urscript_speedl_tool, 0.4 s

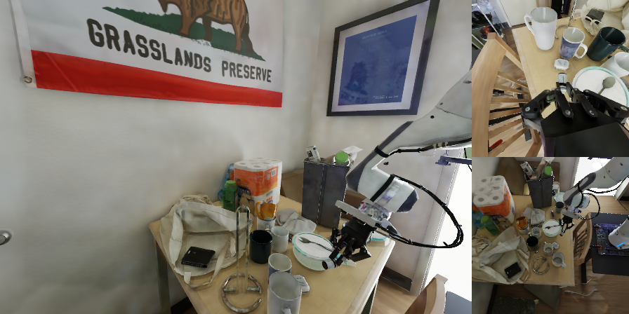R 354 464 522, -62 76 -19, -31 -2 95, 22. Camera 563, 0 20 98, 100 -2 0

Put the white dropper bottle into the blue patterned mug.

speedl(in_tool([0.142, 0.057, -0.015, 0.02, -0.43, -0.55]), a=5)
rq_move(255)
